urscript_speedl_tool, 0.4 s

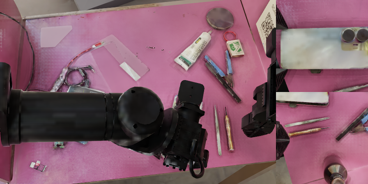R 251 660 214, 0 100 1, 98 0 -18, 0. L 92 747 171, 0 100 0, 96 0 -27, 74. Camera 773, 0 91 42, 100 0 0

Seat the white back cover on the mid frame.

speedl(in_tool([0.000, 0.000, 0.000, 0.00, 0.00, 0.00]), a=5) # right
rq_move(255) # right
speedl(in_tool([0.000, 0.001, 0.013, 0.00, 0.00, 0.00]), a=5) # left
rq_move(107) # left
